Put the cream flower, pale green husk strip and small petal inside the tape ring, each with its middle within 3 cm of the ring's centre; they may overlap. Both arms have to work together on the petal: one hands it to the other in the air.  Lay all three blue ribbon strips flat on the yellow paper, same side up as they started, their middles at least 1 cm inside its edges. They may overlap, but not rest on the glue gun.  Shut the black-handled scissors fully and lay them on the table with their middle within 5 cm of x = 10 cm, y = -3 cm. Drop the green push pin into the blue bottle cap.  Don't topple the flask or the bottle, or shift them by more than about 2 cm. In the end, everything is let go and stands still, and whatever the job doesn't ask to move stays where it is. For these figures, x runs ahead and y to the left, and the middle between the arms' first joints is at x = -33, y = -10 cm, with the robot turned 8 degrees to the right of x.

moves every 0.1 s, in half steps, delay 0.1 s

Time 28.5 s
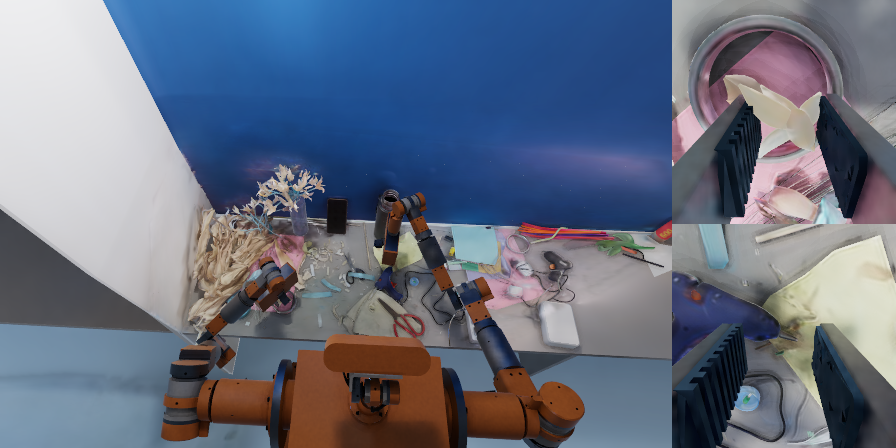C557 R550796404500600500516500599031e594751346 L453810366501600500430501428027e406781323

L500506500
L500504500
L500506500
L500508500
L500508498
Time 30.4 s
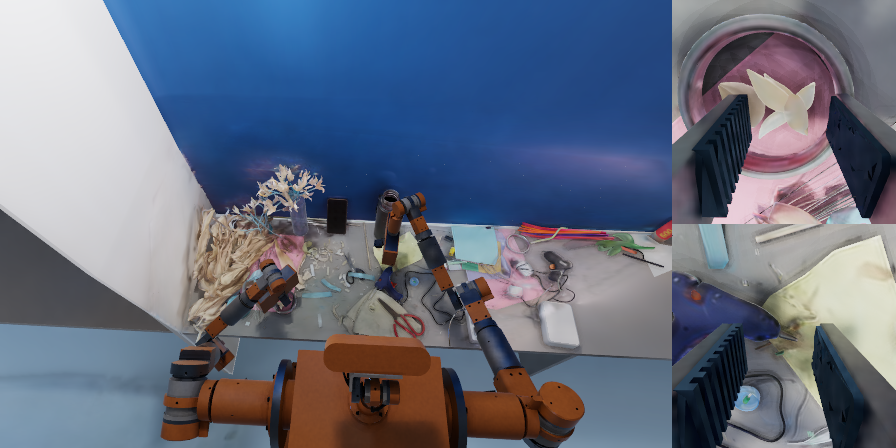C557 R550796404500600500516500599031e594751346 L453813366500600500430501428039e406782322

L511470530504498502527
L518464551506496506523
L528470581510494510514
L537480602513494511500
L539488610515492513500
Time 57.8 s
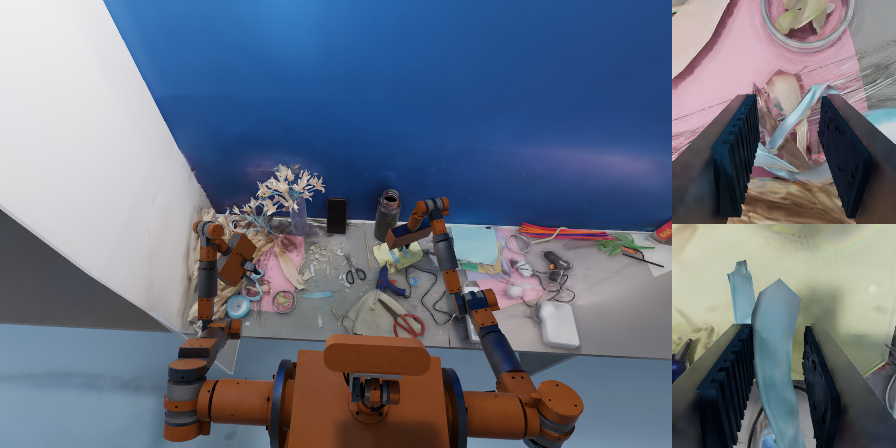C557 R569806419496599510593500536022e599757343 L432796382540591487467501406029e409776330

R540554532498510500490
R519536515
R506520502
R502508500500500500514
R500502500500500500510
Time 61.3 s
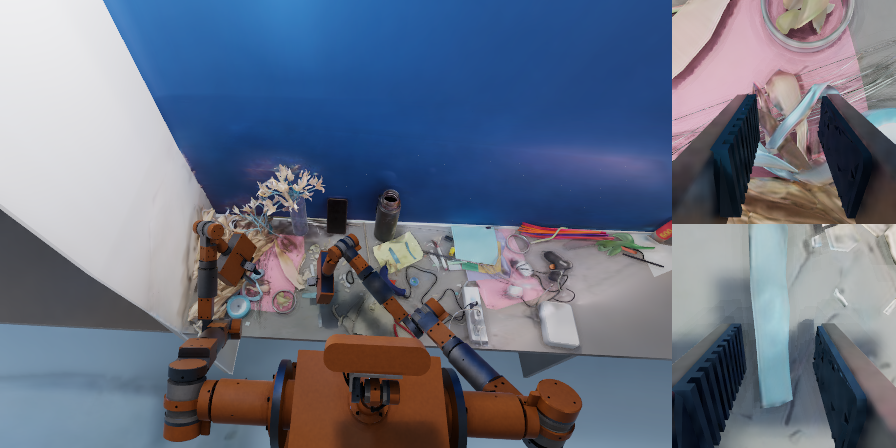C557 R488814376480598500497499600032e562758328 L432796382540591487467501406029e409776330

R498510498
hold
hold
hold
R500502498500498500500
R498502498
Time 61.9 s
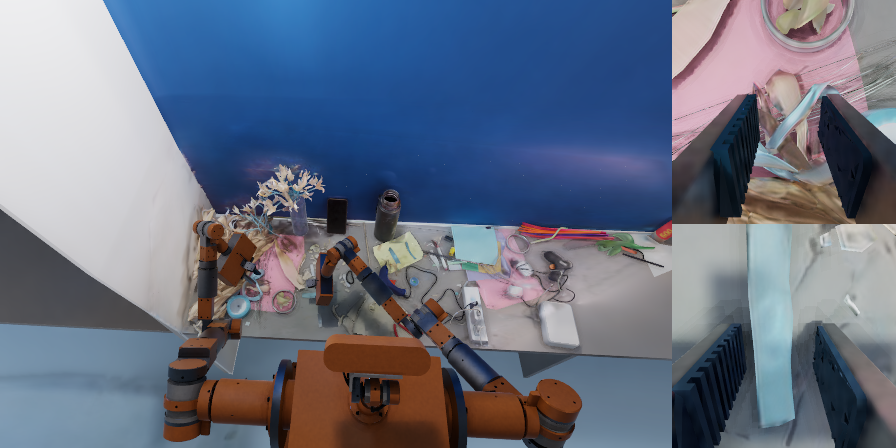C557 R487815376480598500496499600032e561758327 L432796382540591487467501406029e409776330

R498502496498498500500
R498502496
R498502498500498500500
R496502496
R498504498
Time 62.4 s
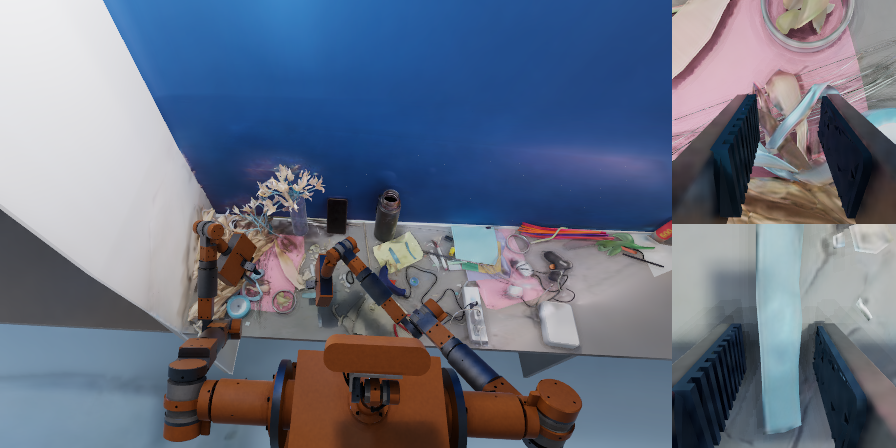C557 R486816375480598499495500600032e561758327 L432796382540591487467501406029e409776330

R500504500
R500504500
R500506500
R500506500
R500504498
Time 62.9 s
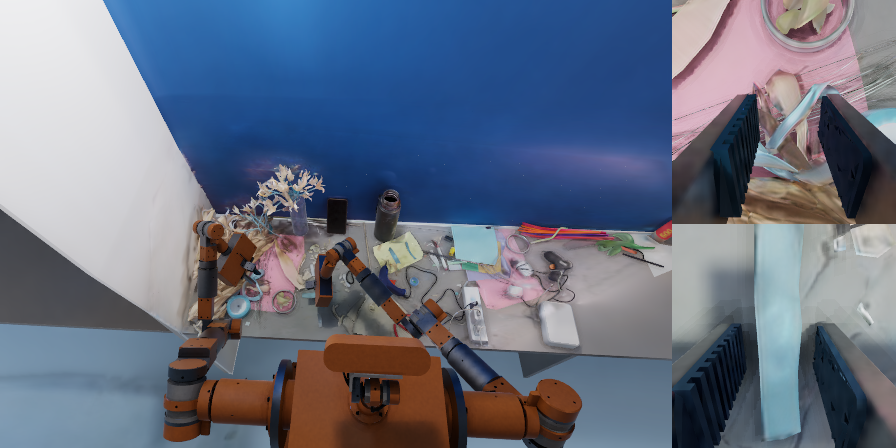C557 R486817375480598499495500600032e561758327 L432796382540591487467501406029e409776330

R500504498
R500506500
R500506500
R500500500
R500500500
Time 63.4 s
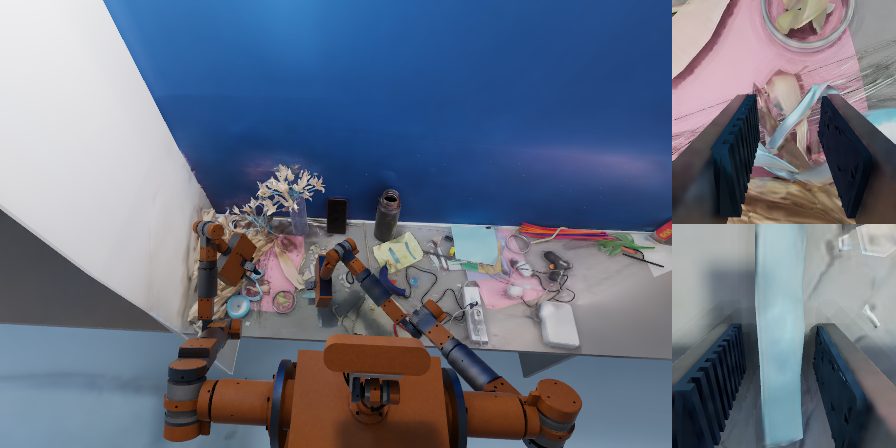C557 R486818375480598499495500600032e561758327 L432796382540591487467501406029e409776330

R500500500
R502498500
hold
R500500500500500500468
R500500500500500500468
R500500500500500500478
R500500500500500500481
R500500500500500500481
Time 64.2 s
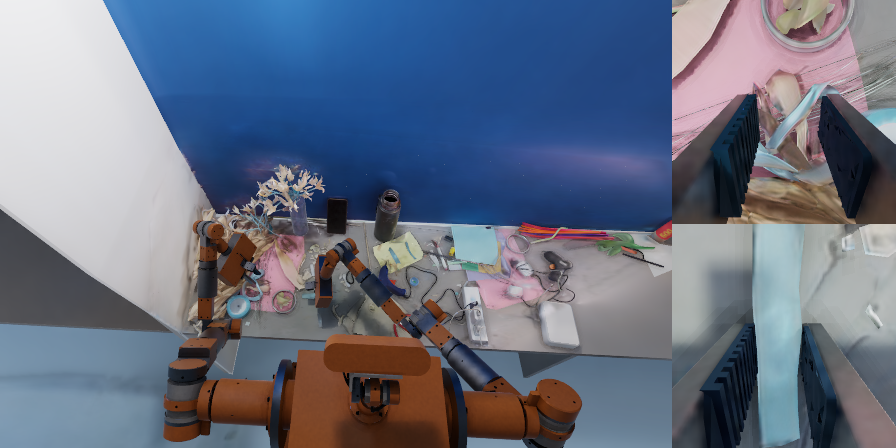C557 R486818374480598499494500600020e561758327 L432796382540591487467501406029e409776330

R500500500500500500481
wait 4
R502488500
R502478500
R521462513500510498490
R541448524500520496490
R574454541500532492490
R599464554497542488490
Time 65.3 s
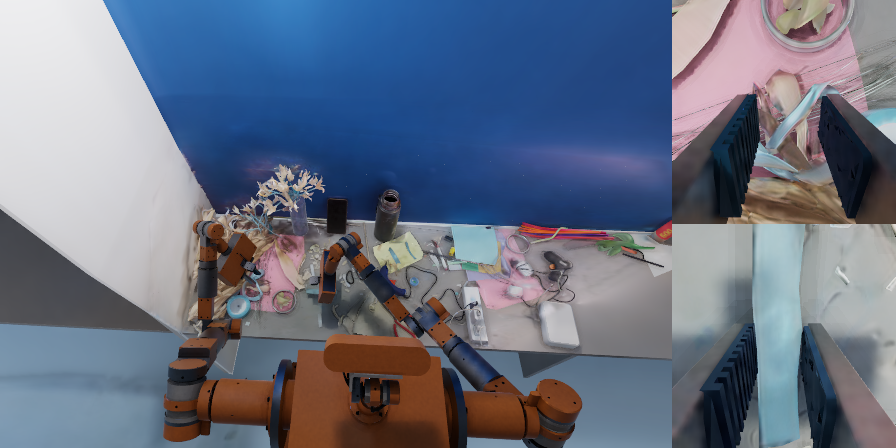C557 R492810377482598500505501600020e564758329 L432796382540591487467501406029e409776330

R611480561497544488490
R613492561498544490490
R617500561498546490490
R617500561498546490490
R617500561498546492490
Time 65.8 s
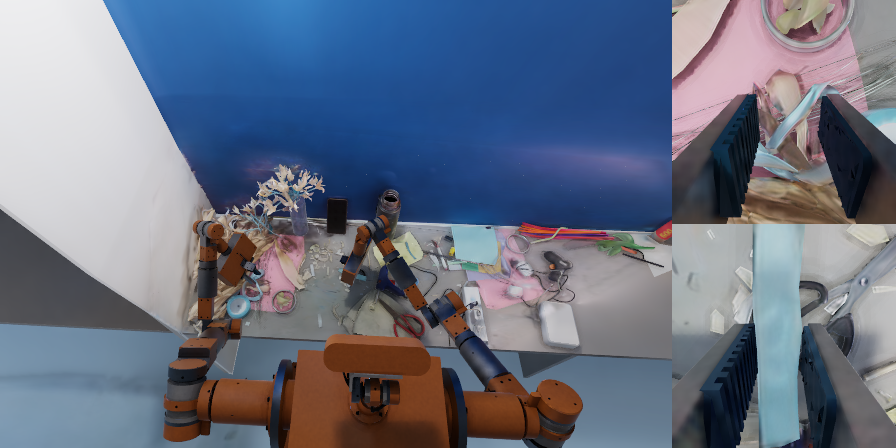C557 R522806392493600502545501589020e576758336 L432796382540591487467501406029e409776330

R617500561500546496490
R619500561500548498490
R619500561500548500490
R615508559500546500490
R611518557500544500490
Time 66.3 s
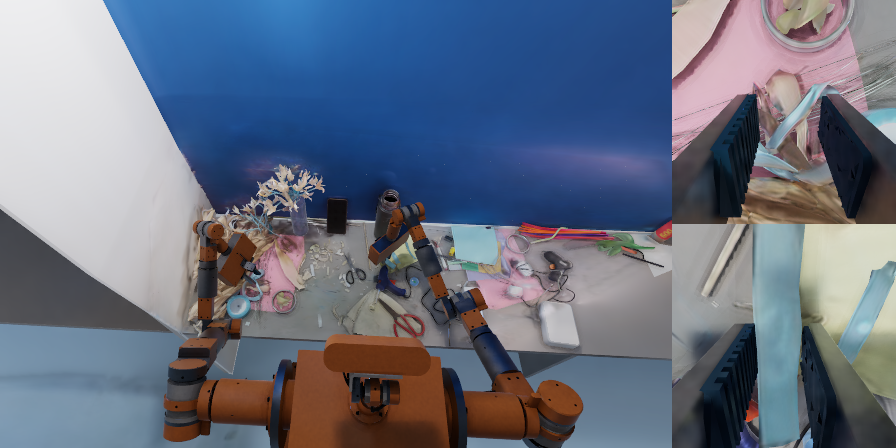C557 R552806408497600503579500562020e591758341 L432796382540591487467501406029e409776330

R586530544500536500490
R565536531500526500490
R535530514500514500490
R510520504
R502508500498500500514
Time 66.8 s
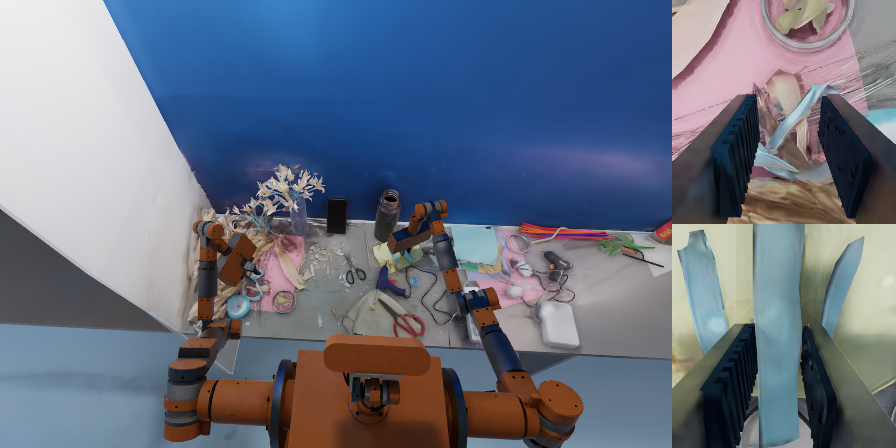C557 R570813417499600505591499540020e599757343 L432796382540591487467501406029e409776330

R500502500498500500511
R500500500500500500507
hold
hold
hold
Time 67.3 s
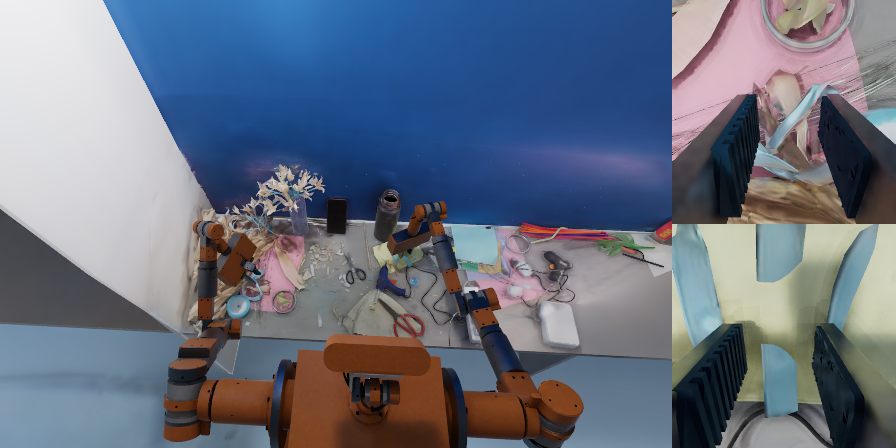C557 R570814417499600504592500540031e599757343 L432796382540591487467501406029e409776330

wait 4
R498490500500500500521
R494480498500500500521
R469470485500502500540
R447464472502504500537
R416474458502504502527
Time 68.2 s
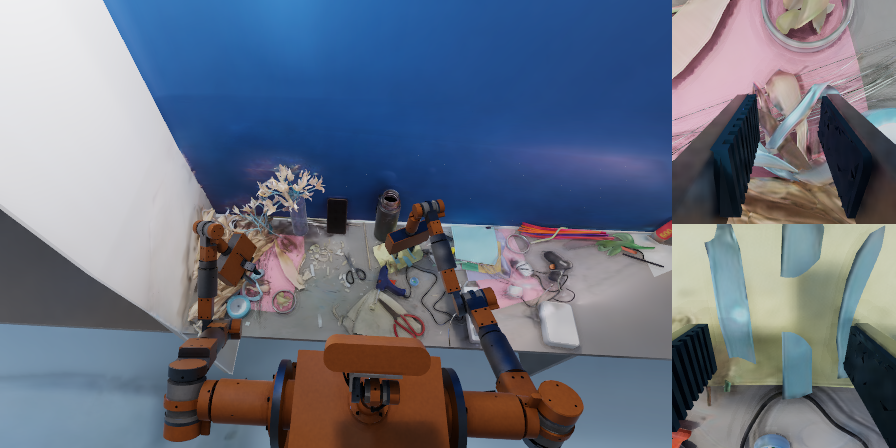C557 R566809415499600504592500539067e597757343 L432796382540591487467501406029e409776330

R395484447500504500515
R387494439500504500500
R385500439500504502500
R389514439500504500500
R391522441500504500500
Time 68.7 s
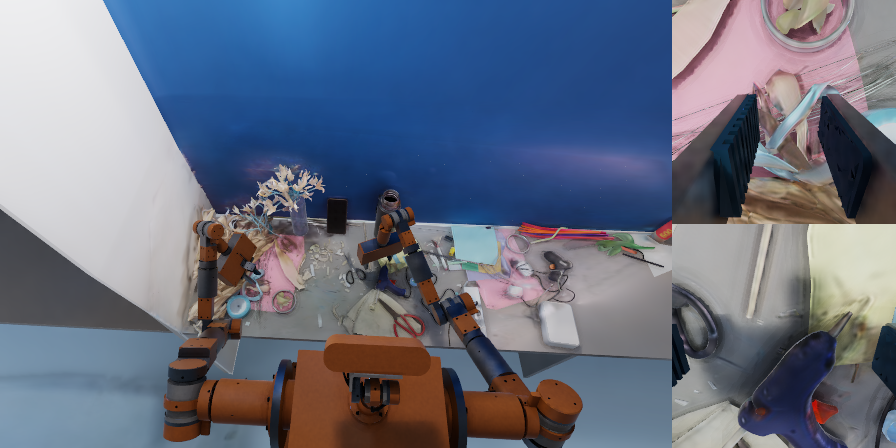C557 R539807401499600505594499535088e582760337 L432796382540591487467501406029e409776330

R416532454
R438540467500502500500
R469532481
R490520490
R498510498
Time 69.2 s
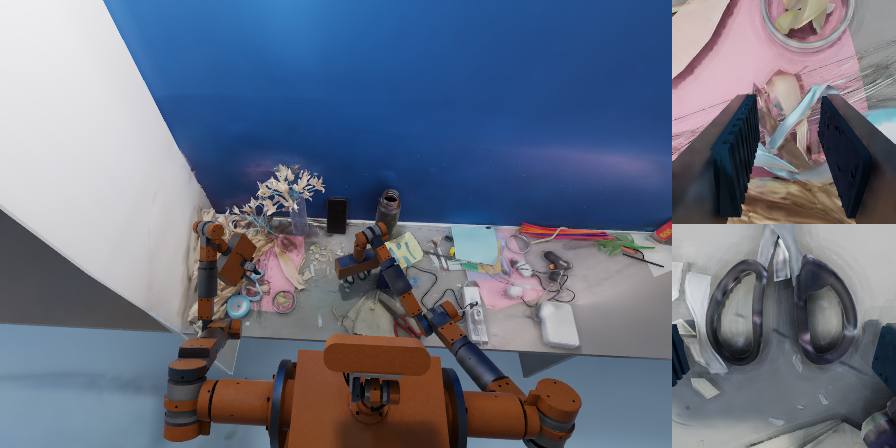C557 R522814392499600505595499533088e571762330 L432796382540591487467501406029e409776330

hold
hold
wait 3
R500504500498498500500
R500506502
R500504502
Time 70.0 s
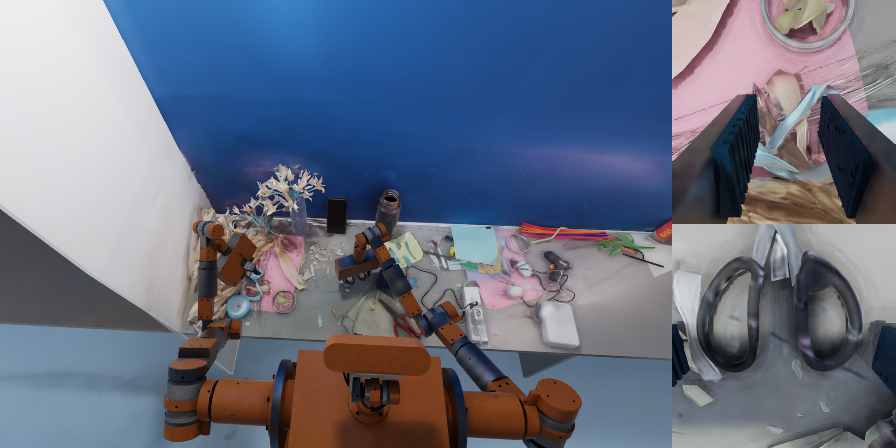C557 R522816392499600504594499533088e571762330 L432796382540591487467501406029e409776330

R500504500500498500500
hold
R500504500
R500504500
R500504500
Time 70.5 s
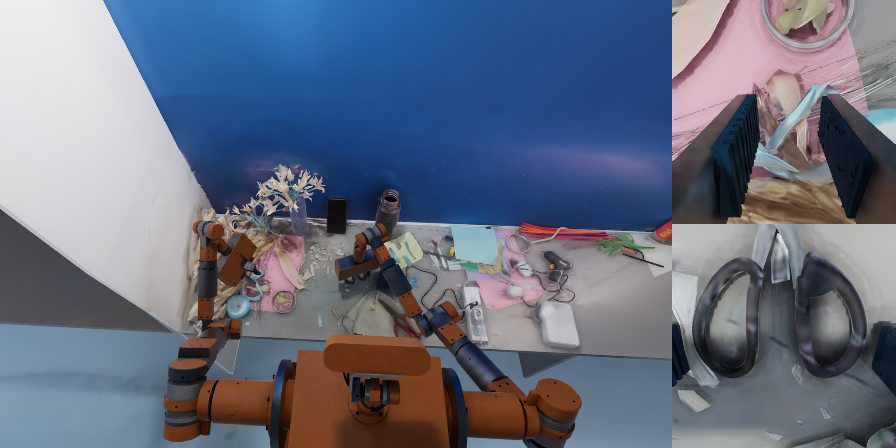C557 R522817392499600504594499534088e571762330 L432796382540591487467501406029e409776330

R500504500
R500504500
R500504500
R500506500
R500506500
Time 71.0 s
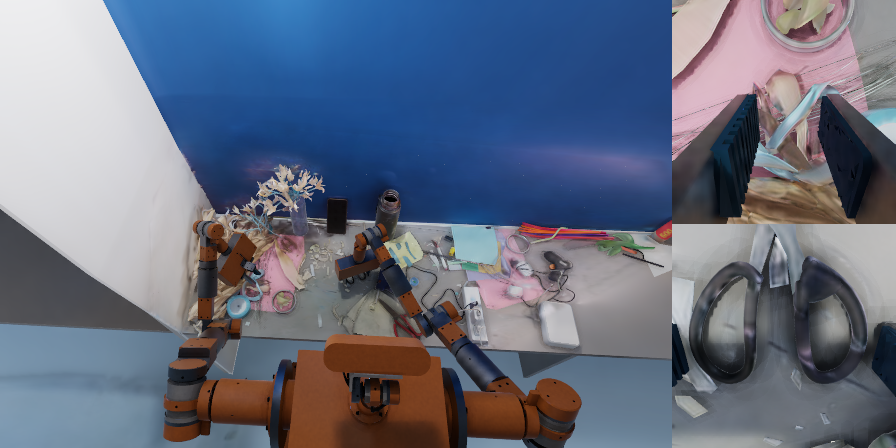C557 R522817392499600505594499534088e571762330 L432796382540591487467501406029e409776330

R500500500
R500500500
hold
hold
R500500500500500500460
R500500500500500500460
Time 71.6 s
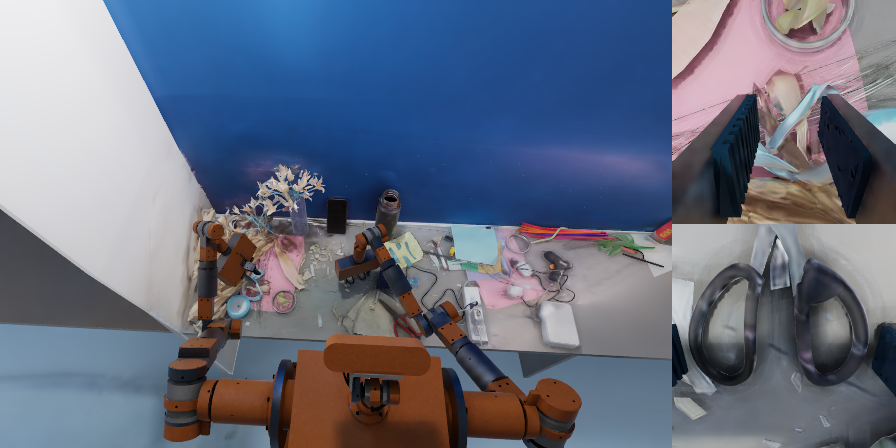C557 R522818392498600505594500534083e571762330 L432796382540591487467501406029e409776330

R500502500500500500460
R500502500500500500460
R500500500500500500460
R500500500500500500460
hold
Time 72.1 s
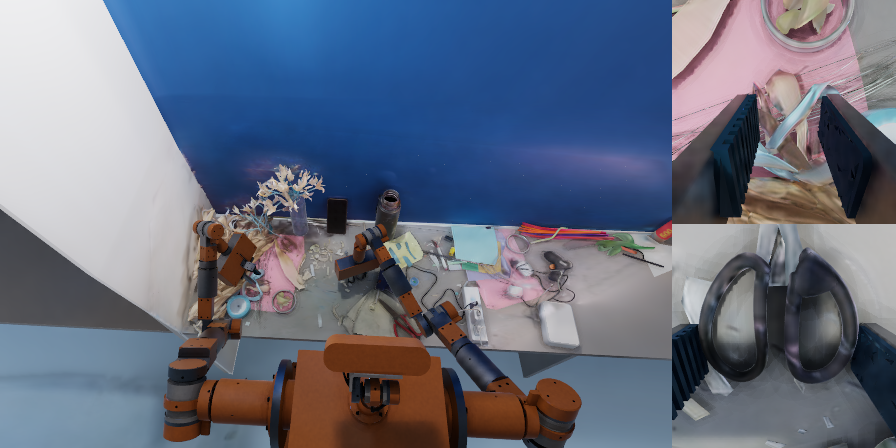C557 R522818392498600505594500534068e571762330 L432796382540591487467501406029e409776330

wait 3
R502494500
R500488500
R500478500
R500470500
R498476502
R498482502
R500490500
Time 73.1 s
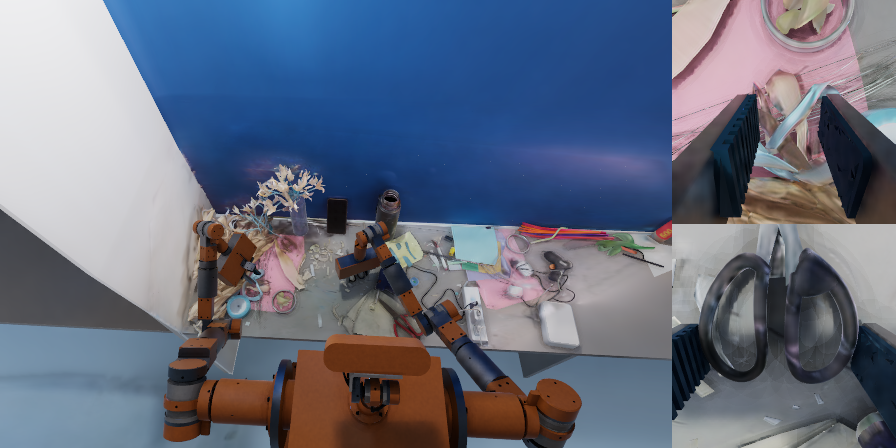C557 R523814392499600504594499534068e571761331 L432796382540591487467501406029e409776330

hold
hold
hold
R494498498500490500490
R490498496500482500490
R484494491500466500490
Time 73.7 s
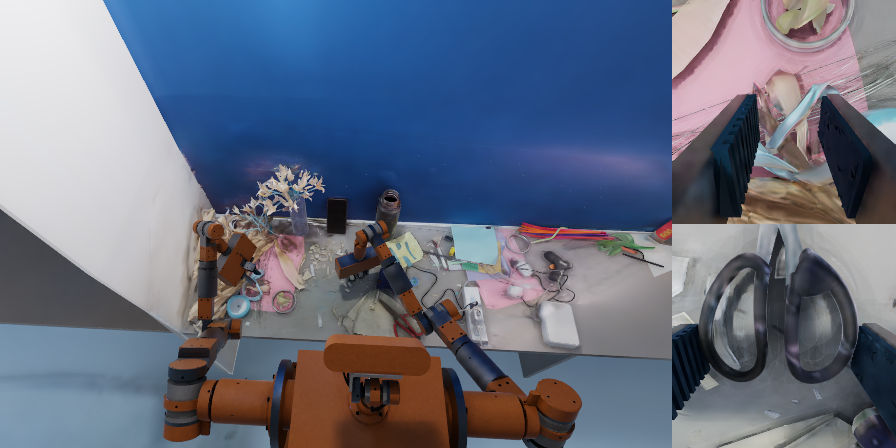C557 R522813392499600504592500538068e571761331 L432796382540591487467501406029e409776330

R475492487500450500490
R471492485500442500490
R471492485500440500490
R471494483500440500490
R471496483502440500490
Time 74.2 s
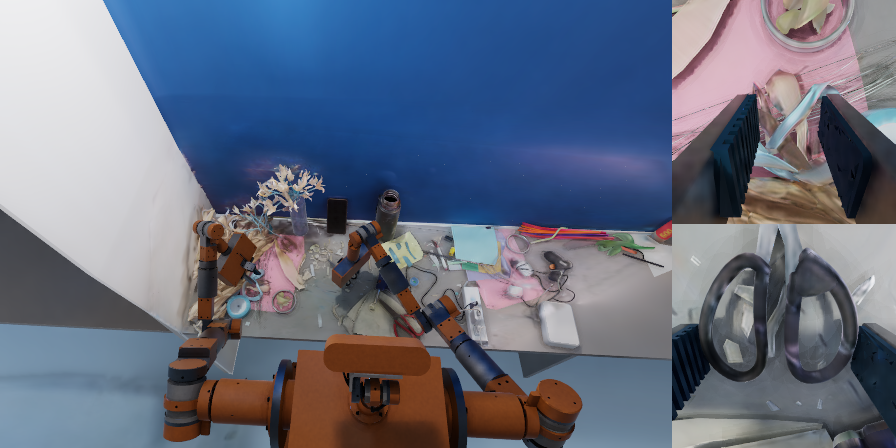C557 R515811388497600502563500578068e570759332 L432796382540591487467501406029e409776330

R469500485502440500490
R469502485500442500490
R471506485500442500490
R471510485500440500490
R473514485500442500490
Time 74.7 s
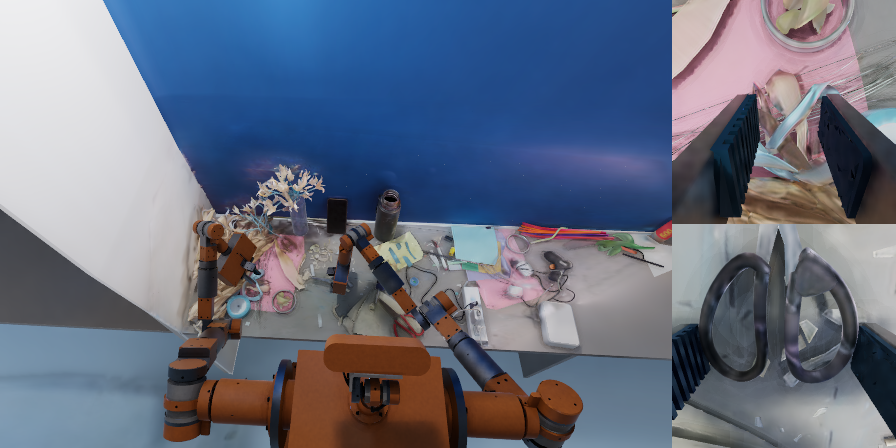C557 R507812384495600500511501599068e568756333 L432796382540591487467501406029e409776330

R475514485500446500490
R481520489500462500490
R488526493500476500490
R496524496500488498490
R500516498
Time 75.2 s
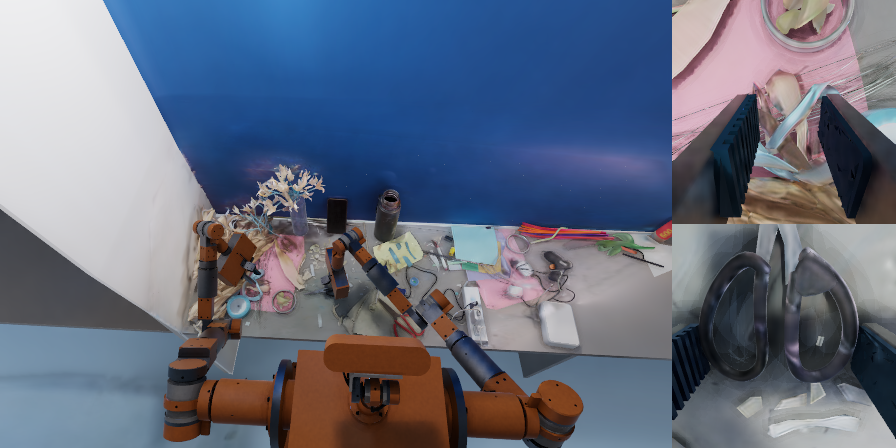C557 R502817381496600498475501597068e565754333 L432796382540591487467501406029e409776330

R500508500500500500514
R500502500500500500512
R500500500500500500510
hold
hold
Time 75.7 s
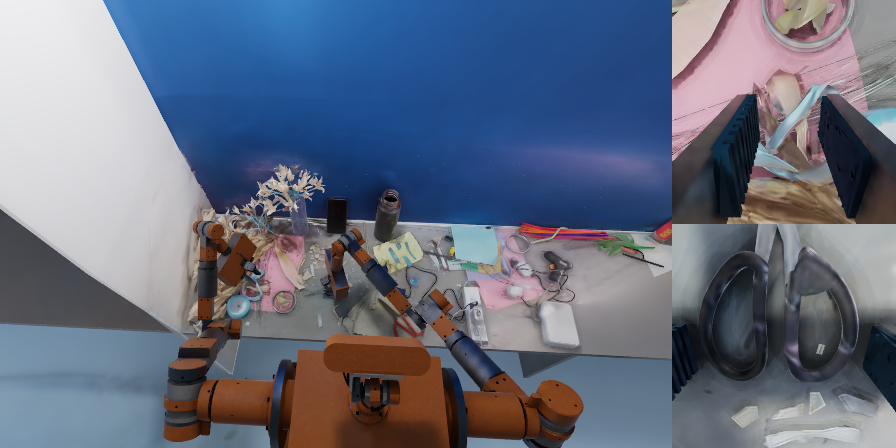C557 R502818381496600499474500597079e565754333 L432796382540591487467501406029e409776330

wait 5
R500492500
R500482500
R502462500
R502446502
R504432504
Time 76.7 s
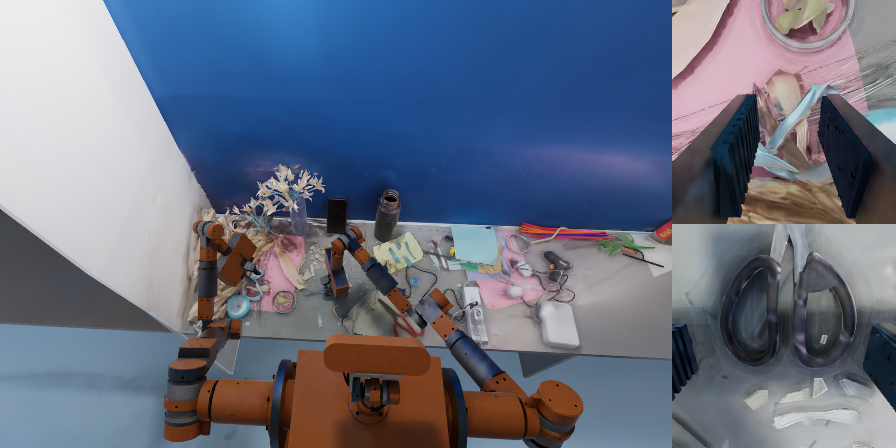C557 R502813380496600498474501596079e565753334 L432796382540591487467501406029e409776330

R506426502
R506424504
R508424504
R506444504
R504464504
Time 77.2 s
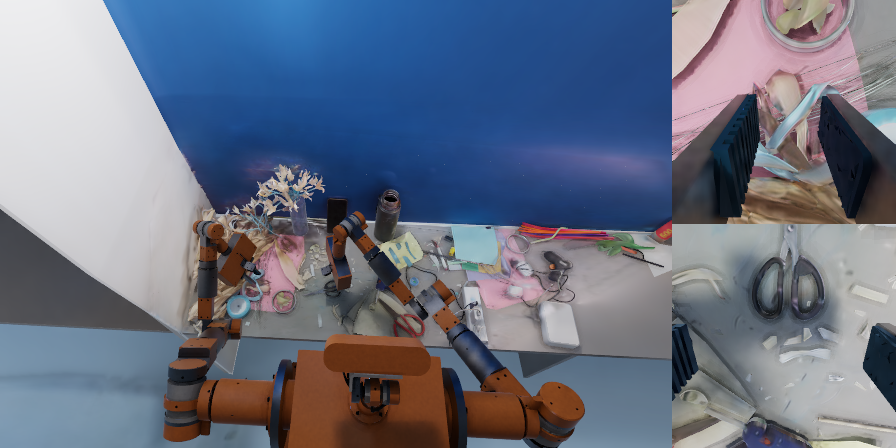C557 R504794381496600498474501596079e565748338 L432796382540591487467501406029e409776330

R502484502e492500496
R500496500e492504492
hold
hold
hold
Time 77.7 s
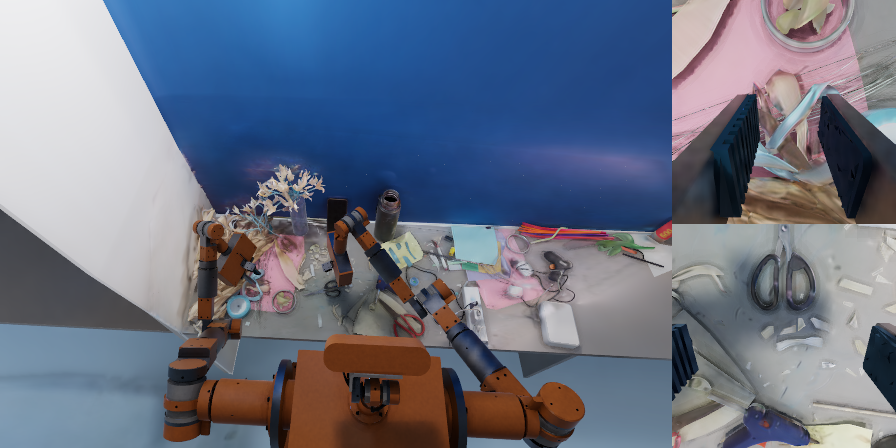C557 R505790382496600499474500597079e565746338 L432796382540591487467501406029e409776330

hold
hold
hold
hold
hold
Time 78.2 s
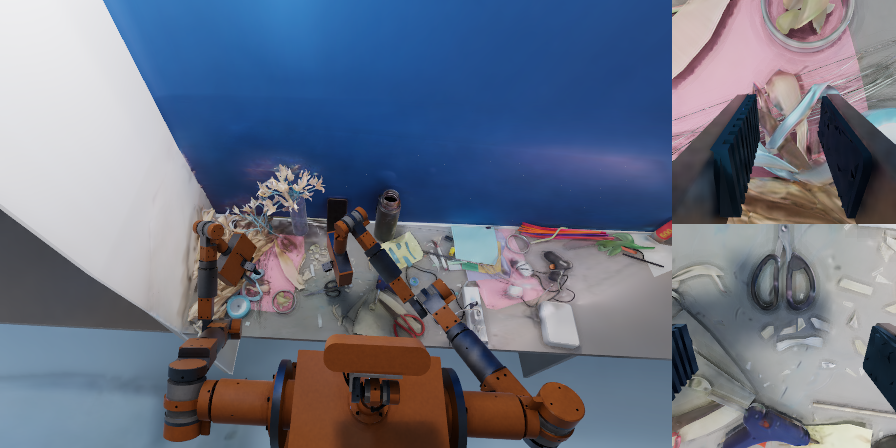C557 R505790382496600499474500597079e565746338 L432796382540591487467501406029e409776330

hold
hold
hold
hold
hold
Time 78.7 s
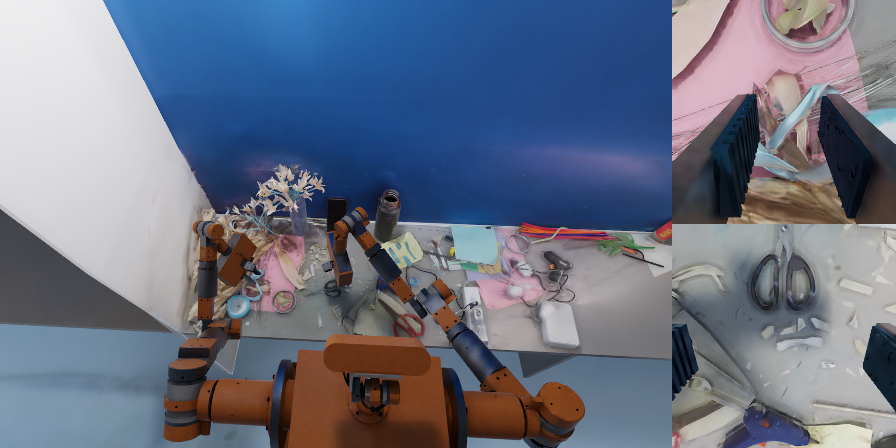C557 R505790382496600499474500597079e565746338 L432796382540591487467501406029e409776330

done
